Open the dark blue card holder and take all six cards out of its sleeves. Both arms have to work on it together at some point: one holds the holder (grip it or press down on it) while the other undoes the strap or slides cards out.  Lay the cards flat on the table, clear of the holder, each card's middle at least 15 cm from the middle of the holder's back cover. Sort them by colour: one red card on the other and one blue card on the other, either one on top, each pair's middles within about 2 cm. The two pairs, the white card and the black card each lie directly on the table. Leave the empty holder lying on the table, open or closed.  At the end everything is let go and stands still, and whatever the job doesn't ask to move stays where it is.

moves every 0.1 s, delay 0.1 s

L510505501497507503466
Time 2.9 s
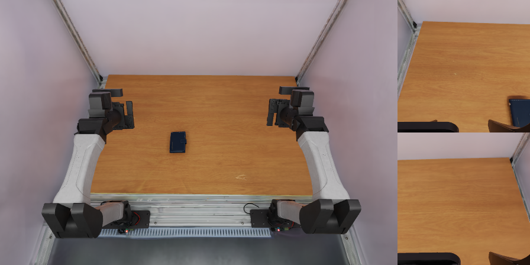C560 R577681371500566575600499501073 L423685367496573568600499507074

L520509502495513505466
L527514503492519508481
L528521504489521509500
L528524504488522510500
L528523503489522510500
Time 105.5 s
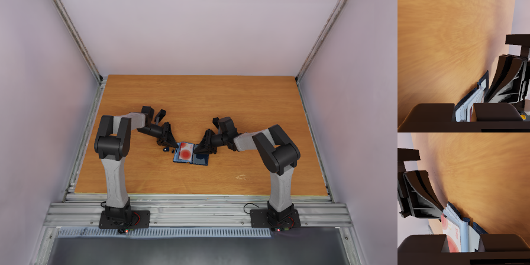C560 R493730357414550511549587494007 L475734362584552486552415495000

R499497500 L482552486499503522500
R497496501 L482552486499503522500
R497496501 L482551486499503522500
R498497500 L482551486499503522500
R496500499 L482552486499503522500
R494502499 L482552486499503522500
R493502499 L482552486499503522500
R491505499 L482552486499503522500
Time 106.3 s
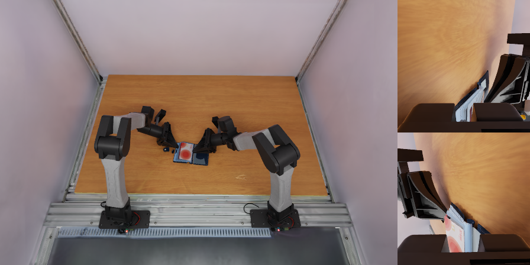C560 R492729358413549511548587495007 L475734362584552486552415495000

R491508499 L482552486499503522500
R492510500 L482552486499503522500
R495513500498502498500 L482552486499503522500
R498514500498502497500 L482552486499503522500
R499513499497502497500 L482552486499503522500
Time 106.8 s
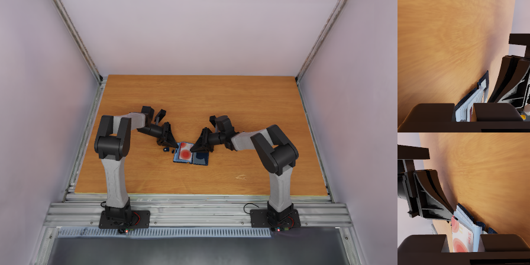C560 R489728358412547511547588498007 L475734362584552486552415495000

R500513499497502497500 L482551486499503522500
R500513499498502497500 L482551486499503522500
R500513499498502497500 L482552486499503522500
R500512499498501497500 L482552486499503522500
R500510499499501497500 L482552486499503522500
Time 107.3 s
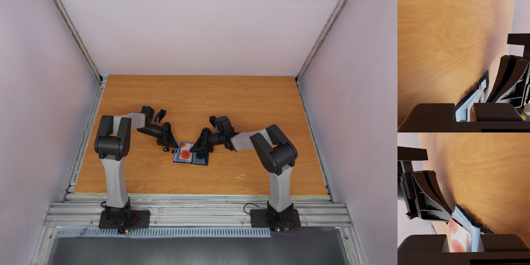C560 R489728358412547511547588496007 L475734362584552486552415495000

R500509499499501497500 L482551486499503522500
R501509498 L482551486499503522500
R501511498 L482552486499503522500
R501514498 L482552486499503522500
R501517498 L482552486499503522500
R502518498 L482552486499503522500
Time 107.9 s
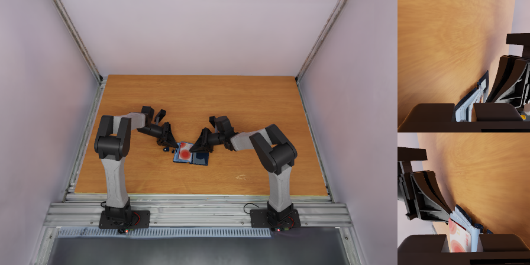C560 R489729358412547511546589496007 L475734362584552486552415495000

R502518498499501497500 L482552486499503522500
R503518498499501496500 L482551486499503522500
R503518498499502495500 L482552486499503522500
R503518498499502495500 L482552486499503522500
R503518498499502495500 L482551486499503522500
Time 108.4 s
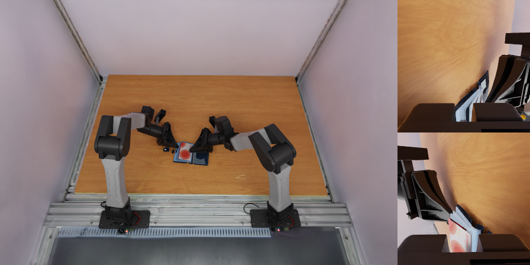C560 R488729358411545510545589496007 L475734362584552486552415495000

R503518498499502495500 L482552486499503522500
R503518498499502495500 L482552486499503522500
R503518498499502495500 L482552486499503522500
R503518498499502495495 L482552486499503522500
R503518498499502495495 L482551486499503522500
R503516498500501496500 L482552486499503522500
R503516498500502495500 L482551486499503522500
R503516498500502495500 L482551486499503522500
R503516498500502495500 L482552486499503522500
R503516498500502495500 L482551486499503522500
R503516498500502495500 L482552486499503522500
R503516498500502495500 L482551486499503522500
R503516498500502495500 L482551486499503522500
R503516498500502495500 L482551486499503522500
R503516498500502495500 L482552486499503522500
R503516498500501495500 L482552486499503522500
R503515497499502494500 L482552486499503522500
R504515496498503493500 L482552486499503522500
R502503498499502496500 L482551486499503522500
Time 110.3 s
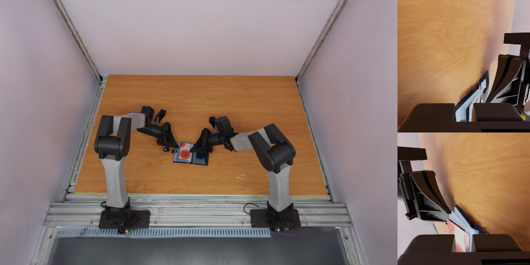C560 R488729358411545510545589495000 L475734362584552486552415495000

R500492499501501498500 L482551486499503522500
R503489498 L482552486499503522500
R506487498 L482552486499503522500
R510488497502501499509 L482552486499503522500
R512490498503500500509 L482551486499503522500
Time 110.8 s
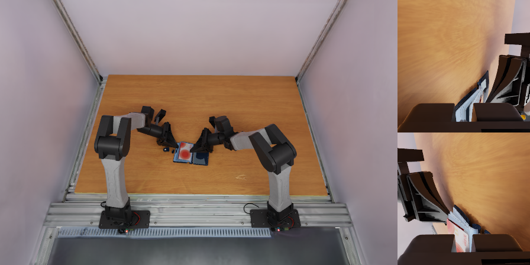C560 R489729358413548510548588493000 L475734362584552486552415495000

R514491497503500501509 L482551486499503522500
R516495495 L482552486499503522500
R518496495 L482552486499503522500
R515498495 L482551486499503522500
R512500495 L482552486499503522500
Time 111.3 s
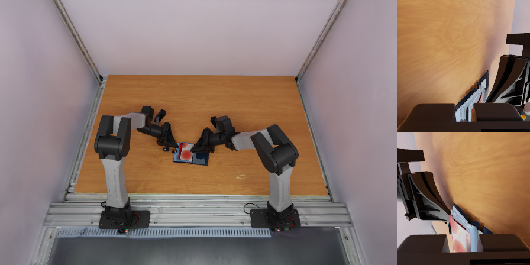C560 R490729358413548511548588493007 L475734362584552486552415495000

R510499495 L482552486499503522500
R510499496 L482552486499503522500
R510499496 L482552486499503522500
R510499495 L482552486499503522500
R510499496 L482552486499503522500
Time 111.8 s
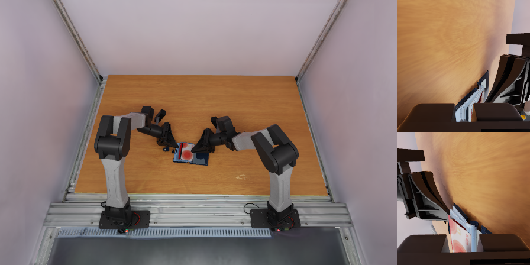C560 R491729358413548511547588494007 L475734362584552486552415495000

R510499496 L482551486499503522500
R508498496 L482552486499503522500
R503494497 L482552486499503522500
R499489501 L482551486499503522500
R499489502 L482551486499503522500
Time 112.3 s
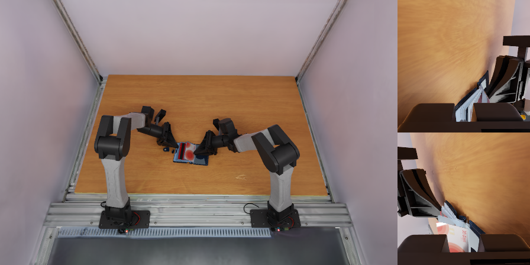C560 R494731356414549511549587494007 L475734362584552486552415495000

R499491502 L482552486499503522500
R499495501 L482552486499503522500
R499497500 L482552486499503522500
R499498500 L482551486499503522500
R499498500 L482551486499503522500
R499498500 L482551486499503522500
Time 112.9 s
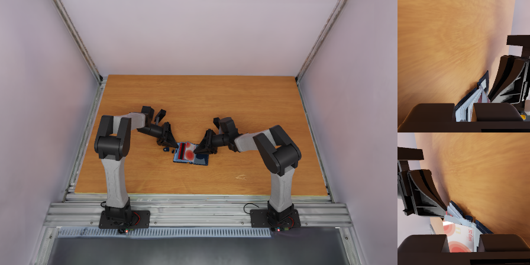C560 R493729357413548511548588495007 L475734362584552486552415495000

R499498501 L482552486499503522500
R499498501 L482552486499503522500
L482552486499503522500
L482551486499503522500
L482552486499503522500
L482552486499503522500
L482552486499503522500
L482551486499503522500
L482551486499503522500
L482552486499503522500
L482552486499503522500
R495494502500500497493 L482551486499503522500
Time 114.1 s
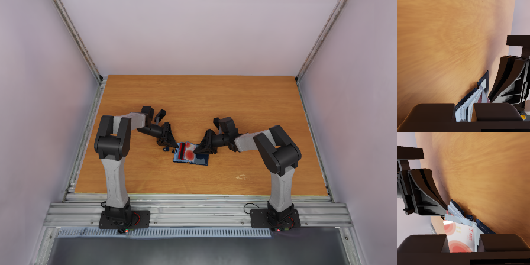C560 R493729357413548511547588495007 L475734362584552486552415495000

R490488502500500494493 L482551486499503522500
R480488505502500495500 L482552486499503522500
R470491507505500498500 L482552486499503522500
R476503504504500498500 L482551486499503522500
R488516501501501497500 L482551486499503522500
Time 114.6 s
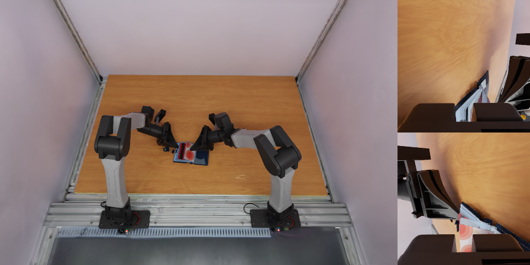C560 R488724358414550510550586495000 L475734362584552486552415495000

R496522501499502497500 L482552486499503522500
R498522501499502497500 L482551486499503522500
R500527498497502495500 L482552486499503522500
R501530496496502494500 L482552486499503522500
R499534496496502494500 L482551486499503522500
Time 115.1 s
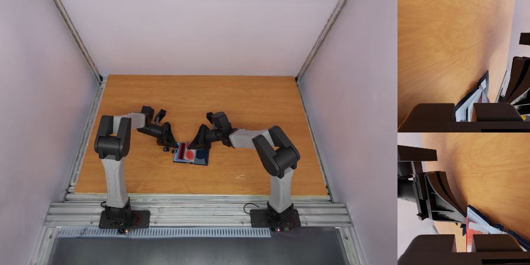C560 R486723359414549512549587497000 L475734362584552486552415495000

R496535495496501494500 L482551486499503522500
R493534495496501494500 L482552486499503522500
R491530495497501495500 L482552486499503522500
R492526496497501495500 L482551486499503522500
R492525497497501495500 L482552486499503522500
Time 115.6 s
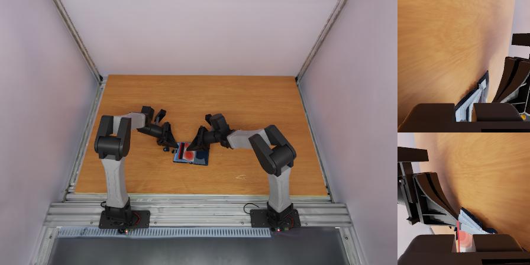C560 R485727359415551511551586495000 L475734362584552486552415495000

R491524497497501495500 L482552486499503522500
R492524497498501495500 L482551486499503522500
R492523497498500496500 L482551486499503522500
R491522497498500496500 L482551486499503522500
R492522497497501496500 L482552486499503522500
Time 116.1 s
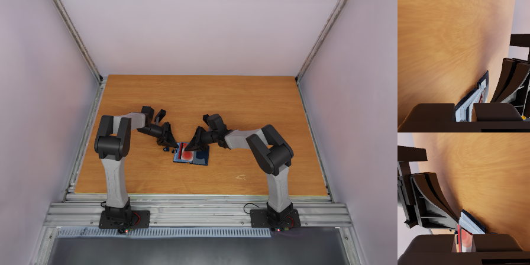C560 R482728359415552511552586495000 L475734362584552486552415495000

R495521497498501496500 L482552486499503522500
R497521497498501496500 L482552486499503522500
R498521497498500496500 L482551486499503522500
R498522497498500496500 L482551486499503522500
R497521497498500496500 L482552486499503522500
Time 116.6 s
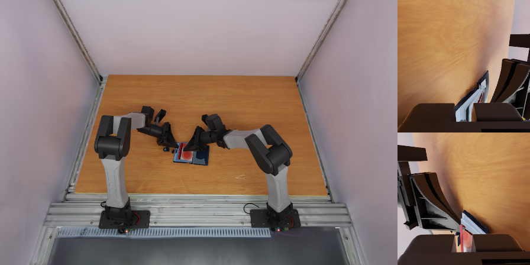C560 R481728359415552511552585495000 L475734362584552486552415495000

R499520497498501496500 L482551486499503522500
R500519496498501496500 L482552486499503522500
R502517496498501496500 L483550485499503521500
R503516496498501496500 L483550485499503521500
R503517496498501496500 L483550485499503521500
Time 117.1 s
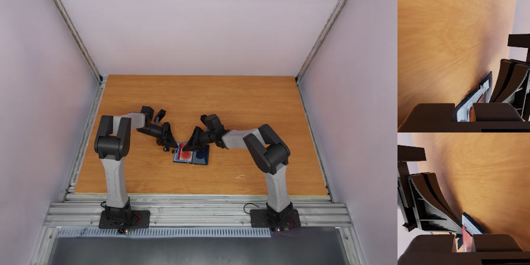C560 R480729359415552511551586494000 L475734362584553487553415495000

R503516496499500496500 L484550485498503521500
R503516496499500496500 L483550485499503521500
R504516496499501496500 L483550485499503521500
R504516496498501496500 L483550485499503521500
R504516496498501496500 L483550485499503521500
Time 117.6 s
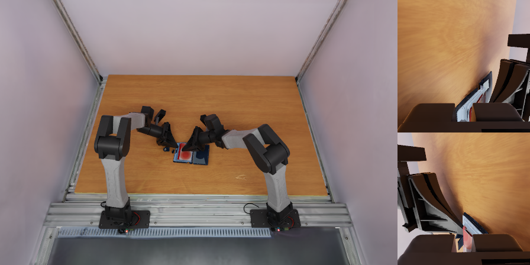C560 R479729359415551511551586494000 L475734362584553487553415495000

R504516496498501496500 L483550485499503521500
R505516496498501496500 L483550485498503521500
R502514496499500496500 L483550485499503521500
R500512496499500496500 L483550485499503521500
R498502497500500498500 L483550485499503521500
R498492498500500499500 L483550485499503521500
R499486498 L483550485499503521500
R499479498 L483550485499503521500
R499479498 L483550485499503521500
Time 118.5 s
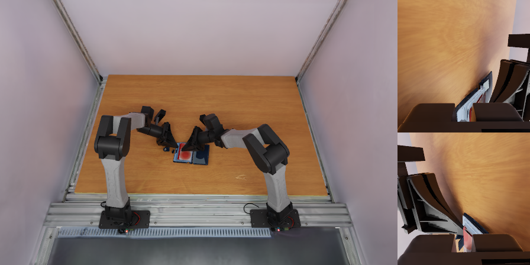C560 R479729360416553510553585493000 L475734362584553487553415495000

R500480499503499501500 L484550485499503521500
R514479498503499502500 L483550485499503521500
R526478496503499503500 L483550485498503521500
R526479496504499503500 L483550485499503521500
R529482496503498504514 L483550485499503521500
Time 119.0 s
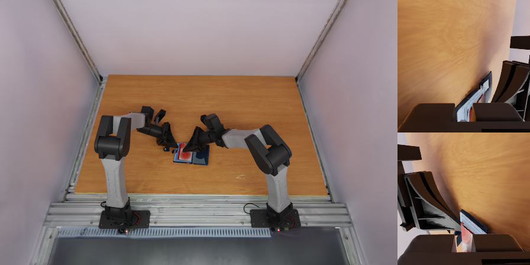C560 R482728359418556511555583492000 L475734362584553487553415495000

R527484494503497504509 L483550485499503521500
R526485491502497504508 L483550485499503521500
R524489491502497503500 L483550485499503521500
R519487492502497504500 L483550485499503521500
R514489493502497504500 L483550485499503521500
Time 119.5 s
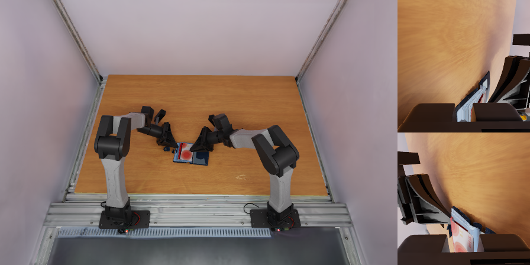C560 R490728359417555512555583492007 L475734362584553487553415495000

R512491493502497504500 L483550485499503521500
R510492494502497504500 L483550485499503521500
R509494494502497504500 L483550485499503521500
R506494494502498503500 L483550485499503521500
R504496495501498503500 L483550485498503521500
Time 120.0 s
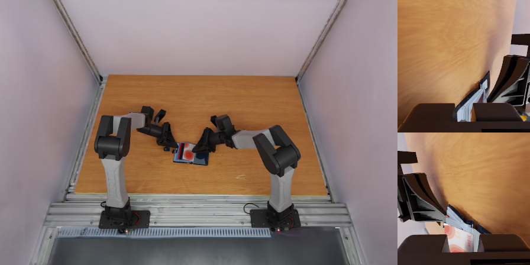C560 R492729358417555511554584493007 L475734362584553487553415495000

R504495495501498503500 L483550485498503521500
R504495495500498503500 L483550485499503521500
R505496494500498502500 L483550485499503521500
R505496494 L483550485499503521500
R505496494 L483550485499503521500
R506496495 L483550485499503521500
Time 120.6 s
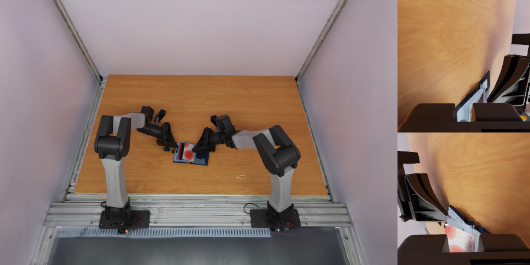C560 R492729358417554512554584494007 L475734362584553487553415495000

R504495495500498503500 L483550485498503521500
R503494497 L483550485499503521500
R501493499 L483550485499503521500
R500493501 L483550485498503521500
R500493501 L483550485498503521500
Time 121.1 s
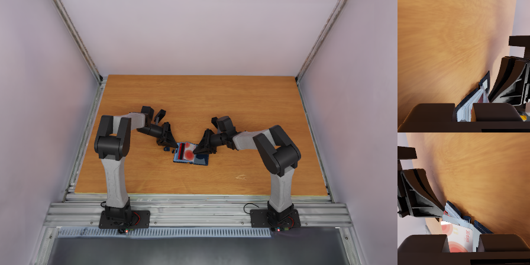C560 R493730357416553510553585493007 L475734362584553487553415495000

R500494502 L483550485499503521500
R500495502 L483550486499503521500
R500498501 L483550485499503521500
L483550485499503521500
L483550485498503521500
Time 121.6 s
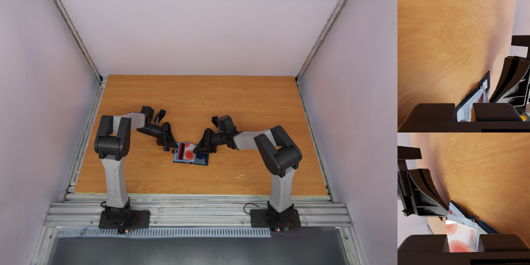C560 R493728357415552510552585495007 L475734362584553487553415495000

L483550485498503521500
L489532493497502513500
L495514500496502505500
L497505500496501502500
L500496500499501500500
L499492500
L499488500
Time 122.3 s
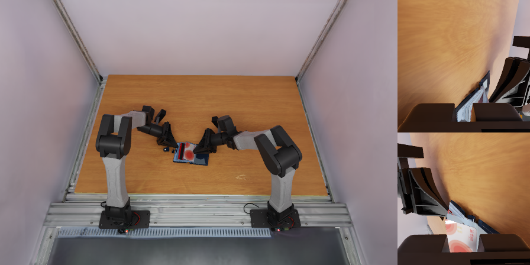C560 R493728357415552510552585495007 L475734362584552483553415500000

L499489502
L499491503504501500500
L500482498504501500500
L500473493504501500500
L509471492504500500500
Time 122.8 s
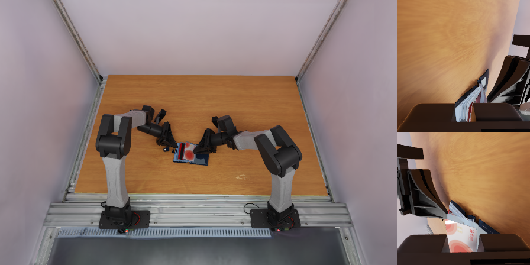C560 R493728357415552510552585495007 L475732361583552481553415502000

L516472493505500500500
L520480489
L515487487
L511493489497499501500
L509494492
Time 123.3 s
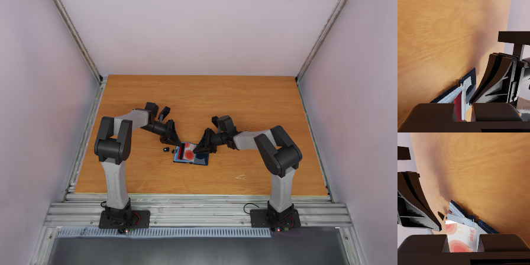C560 R493728357415552510552585495007 L480726360584552483552415497000

L510494492
L510495491
L509495491
L508494492
L507495492
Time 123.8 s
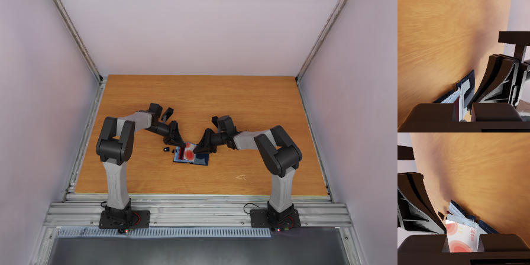C560 R493728357415552510552585495007 L484727359584551483552415498000

L505495492
L503495492
L501496492
L501496492
L501496492
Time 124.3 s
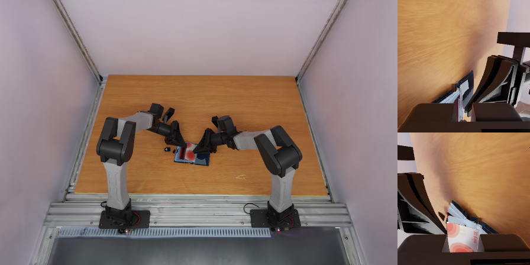C560 R493728357415552510552585495007 L486727359584551483552414499000

L501496492
L501496495
L499498499
L498499500
hold
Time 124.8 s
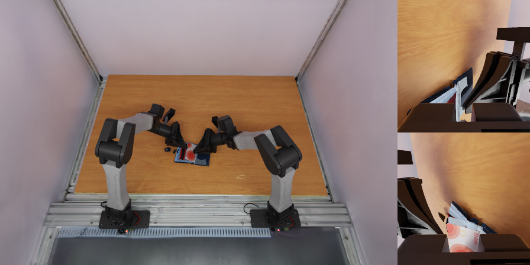C560 R493728357415552510552585495007 L486726357583552483553415498000

hold
hold
hold
R502500500 L504503500
R505501500 L508506500
R507501499500501500500 L506509499
